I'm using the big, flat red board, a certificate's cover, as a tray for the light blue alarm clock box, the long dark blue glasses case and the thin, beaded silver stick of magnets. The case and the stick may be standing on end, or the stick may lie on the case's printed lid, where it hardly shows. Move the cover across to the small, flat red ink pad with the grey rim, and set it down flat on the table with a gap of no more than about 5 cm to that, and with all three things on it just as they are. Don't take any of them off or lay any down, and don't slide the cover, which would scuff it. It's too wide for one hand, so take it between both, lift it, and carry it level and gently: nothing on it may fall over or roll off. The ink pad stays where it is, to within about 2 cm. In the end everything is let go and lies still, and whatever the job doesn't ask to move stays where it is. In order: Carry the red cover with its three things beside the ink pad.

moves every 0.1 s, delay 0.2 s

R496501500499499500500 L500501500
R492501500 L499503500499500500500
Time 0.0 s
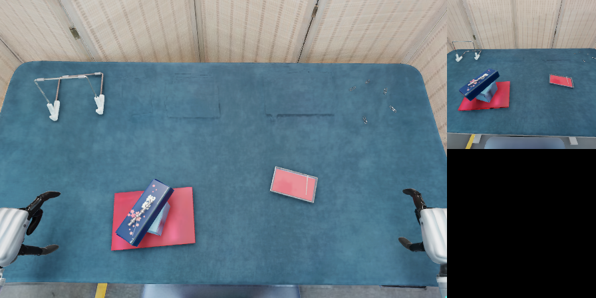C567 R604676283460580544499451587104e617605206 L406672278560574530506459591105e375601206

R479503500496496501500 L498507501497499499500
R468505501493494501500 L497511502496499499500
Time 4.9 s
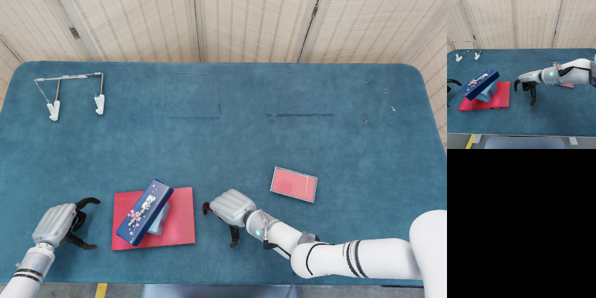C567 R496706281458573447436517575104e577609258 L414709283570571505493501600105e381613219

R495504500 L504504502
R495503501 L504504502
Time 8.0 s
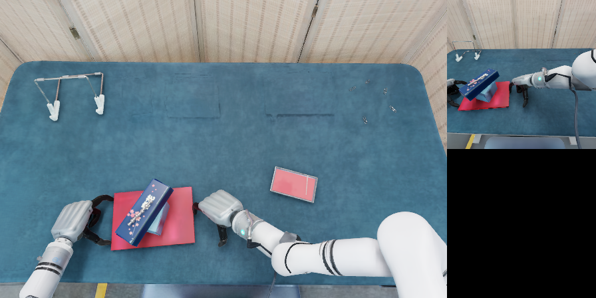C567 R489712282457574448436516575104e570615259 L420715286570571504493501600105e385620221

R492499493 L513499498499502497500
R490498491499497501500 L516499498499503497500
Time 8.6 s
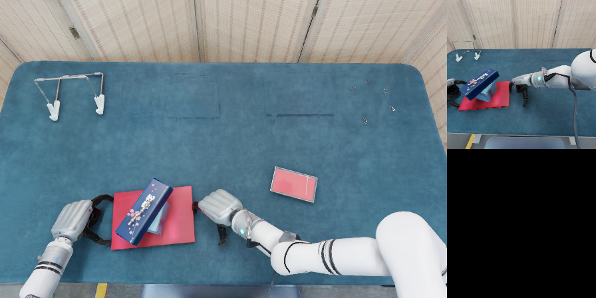C567 R489712282458574448436517575104e569615259 L420715286570571504493501600105e385620222

R489494490498497502500 L518494498500503497500
R489493490498498502500 L517494499500503497500
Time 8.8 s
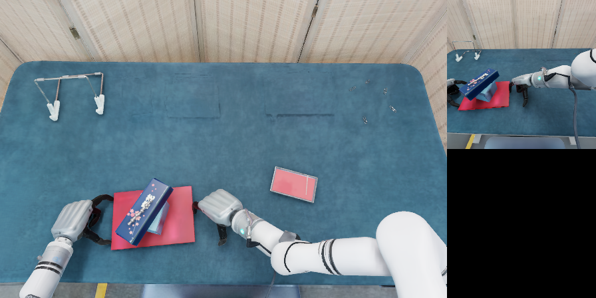C567 R489712282458574448436517575104e570614259 L421715286570571504493501600105e385620222

R488493491499498502500 L517494499500503497500
R488494491499497502500 L517495499500503497500
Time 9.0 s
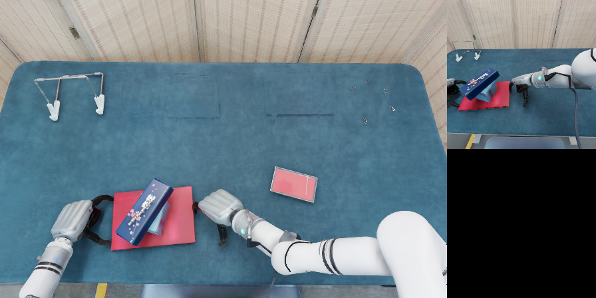C567 R489712282458574447436517575104e569614259 L421714286570571504493502600105e385619222

R488495491499497502500 L517496499500503497500
R489495491499497502500 L517497499500503497500
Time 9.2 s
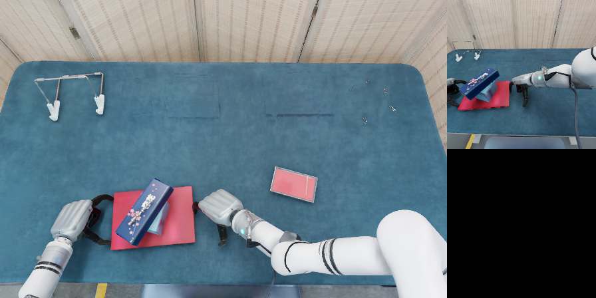C567 R489711282458574447436517575104e569613259 L421714286570571504493502600105e385619222

R488496491499497502500 L517497499500503497500
R488496491499497502500 L517497499500503497500
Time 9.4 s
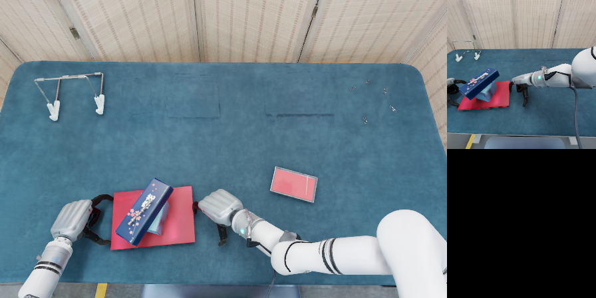C567 R489711282458574447436517575104e569613259 L421714286570571504493502600105e385619222

R488496491499497503500 L517497499500503497500
R488496491499497503500 L517497499501503497500
R488496491499498502500 L516497499501503497500
R488496491499498502500 L516497498500503497500
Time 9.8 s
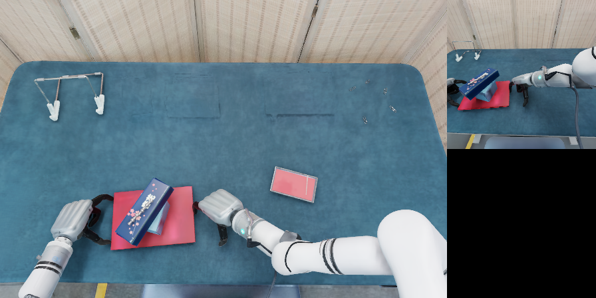C567 R490711282458574447436517575104e569613259 L421714286570571504493502600105e385619222

R488496491499497502500 L516497498500503497500
R488496491499497503500 L516498498500503497500
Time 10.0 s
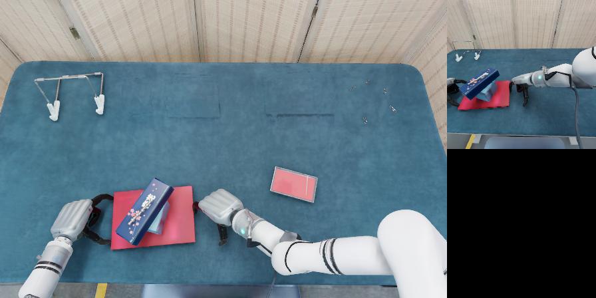C567 R489711282458574448436517575104e569613259 L421714286570571504493501600105e385619222

R488496491499497503500 L516498498500503497500
R488496491498498502500 L516498498500503497500
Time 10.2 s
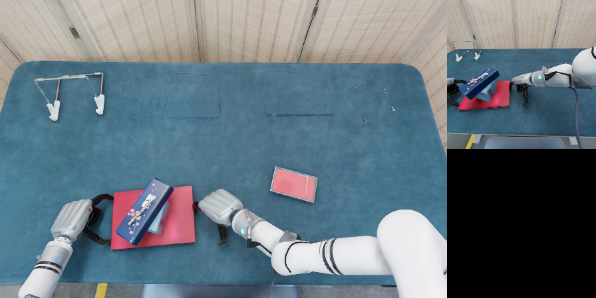C567 R490711282458574448436517575104e570613259 L421714286570571504493501600105e385619222

R487496491498498502500 L516497498500503497500
R488496491499497502500 L516497498500503497500
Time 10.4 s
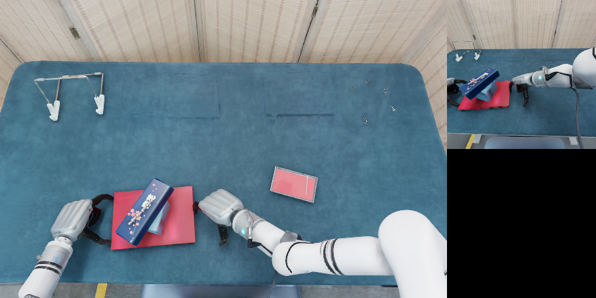C567 R490711282458574447436517575104e570613259 L421714286570571504494501600105e385619222

R488496491499497502500 L516497498500503497500
R488496491499497502500 L517497498500503497500
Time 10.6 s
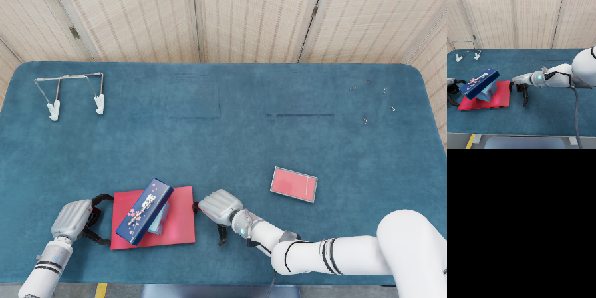C567 R489711282458574447436517575104e569613259 L421714286570571504494501600105e385619222

R488494492499497503500 L517496498500503497500
R488492492499497503500 L517494498500503497500
R488488492499498503500 L518491498500503496500
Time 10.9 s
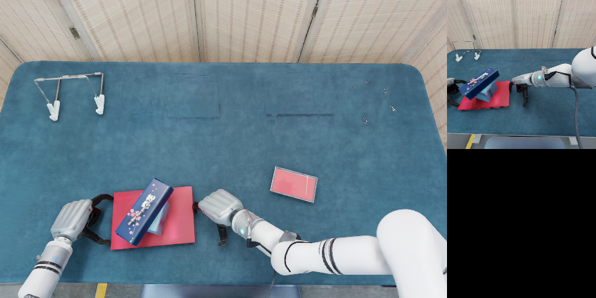C567 R489711282458574447436517575104e569613259 L421714286570572503494501600105e385618222

R488485493500498502500 L518489499500503496500
R490484494 L521487499500503497500
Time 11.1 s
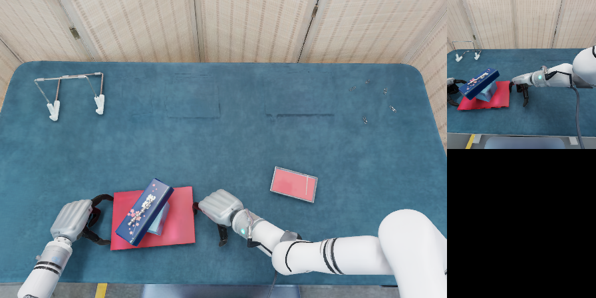C567 R490710282458574447436517575104e570612260 L421713286570571503494502600105e384618222

R492483493500498503500 L524486499500504497500
R497483493499500503500 L529486499500504496500
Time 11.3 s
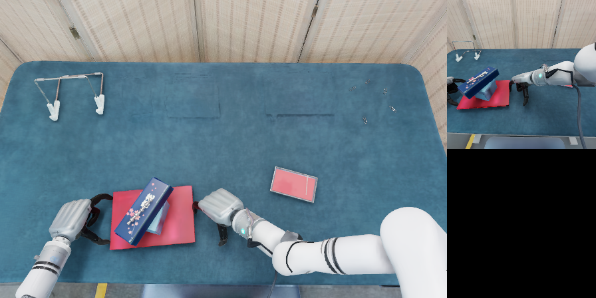C567 R490708282458574448436517575104e570610260 L421711286570572503493502600105e384616222

R500483493 L533486499500504496500
R504485493500501503500 L539487500500505496500
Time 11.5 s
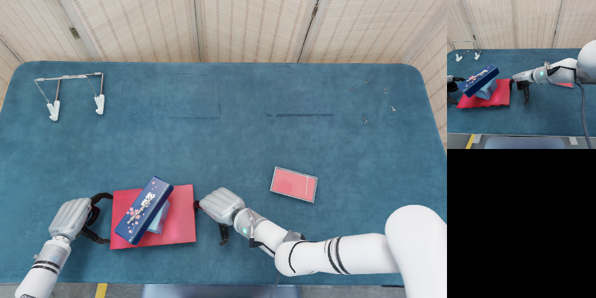C567 R491705282457574448437517576104e571608260 L423709286570572503494502600105e383615223

R507487492500502503500 L542488500500505496500
R510491492500503502500 L546492499500505495500
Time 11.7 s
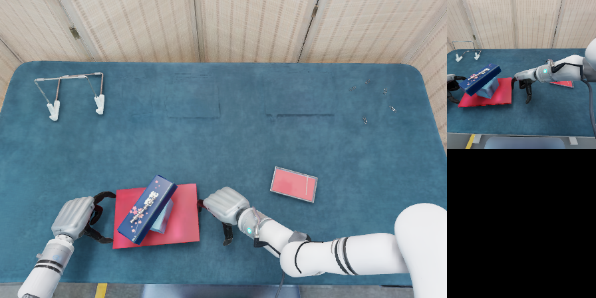C567 R494703282456574449439517577104e574606260 L426707287569572503494501600105e384614224

R512493493500503502500 L549494499499505495500
R513494493499503503500 L551495499499505495500
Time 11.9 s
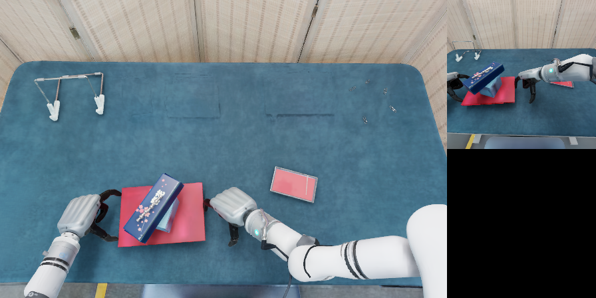C567 R499702282454574451442517580104e577605259 L431706288569572502495501600105e385615225

R513494493499503503500 L551495499500505495500
R513494492500503503500 L551495498500505495500
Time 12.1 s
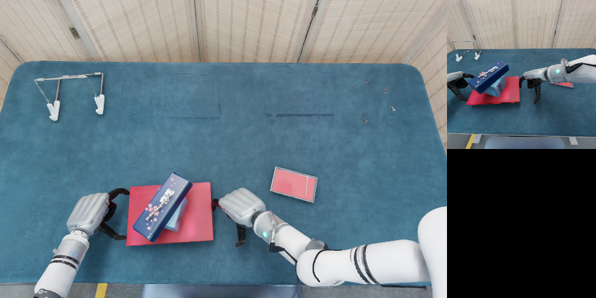C567 R504702282452574453446517582104e581605258 L437706289569572501496502600105e387617227

R512494493500503503500 L551495498499505495500
R512495493500503503500 L552495498499505495500
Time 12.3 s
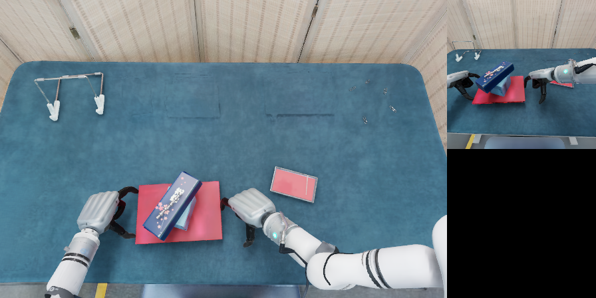C567 R510702282450574455449517584104e585604256 L443706290569572501497501600105e389619230

R511495493500503503500 L552495498499506495500
R510495492499503504500 L551495497499506494500
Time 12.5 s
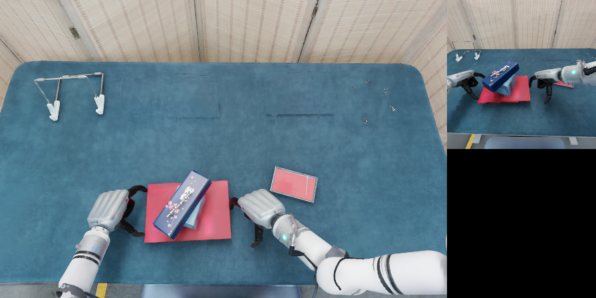C567 R515702282448574458453517587104e589604253 L449706291569572500498501600105e392621232

R509495493499502504500 L550495496500506495500
R507497493500502503500 L548498496499505495500
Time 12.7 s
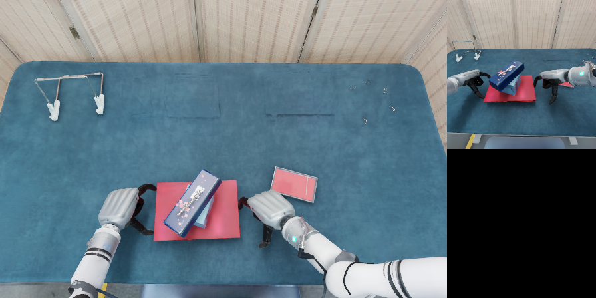C567 R520703282446574460457517589104e592604251 L455706292570572499499502600105e395623234

R505499493500501503500 L546500495499505495500
R500500493499500504500 L541501494499506496500
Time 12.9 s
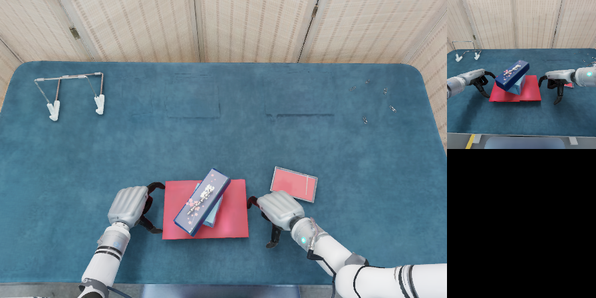C567 R525703282445574462461517591104e595604248 L460706293570571499500501600105e398626236

R497502493499499503500 L537502494499506496500
R492504494500499503500 L533504494499505495500
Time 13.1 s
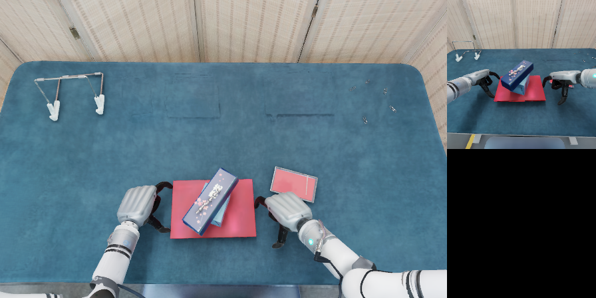C567 R529704282443574464464517592104e597605246 L464707293570572499501501600105e401627237

R489505494500498504500 L530505492499505495500
R486506493499497504500 L526505492499505496500
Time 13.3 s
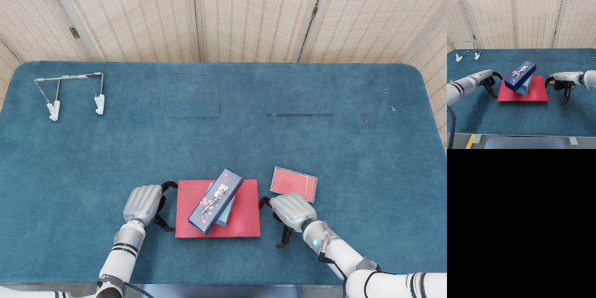C567 R531706282443574465465517592104e599606245 L467709294570571498501502600105e403629237

R484505493499497503500 L524504492499505496500
R483501493500497503500 L522501492499505496500
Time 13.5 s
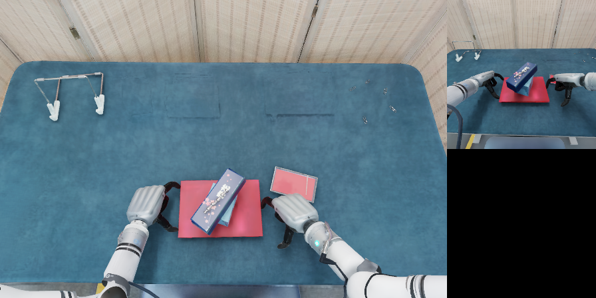C567 R532708282442574465466517593104e599608244 L468711294570571498501502600105e405630237

R482501493499496503500 L522501491499505496500
R482503493499496503500 L521502491499505496500
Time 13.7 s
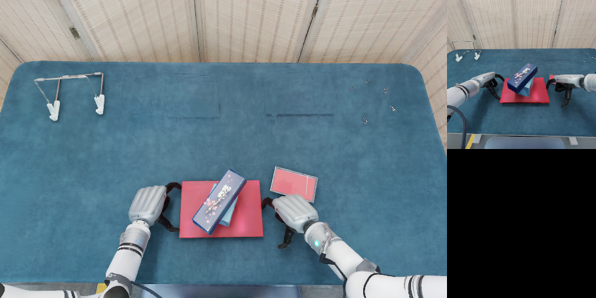C567 R532709282442574466467517593104e599609244 L468712294570571498501502600105e406631237

R482501493499496504500 L521501491499505496500
R482500492500496504500 L521501491499505496500
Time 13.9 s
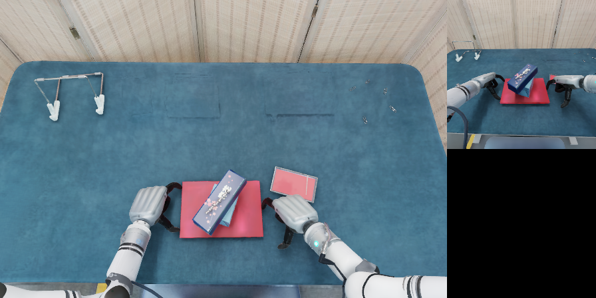C567 R532710283443574466467517593104e599609244 L468713294570571498501502600105e406632237

R482501493500496503500 L521501491499504496500
R481500493499496503500 L520500490499504497500
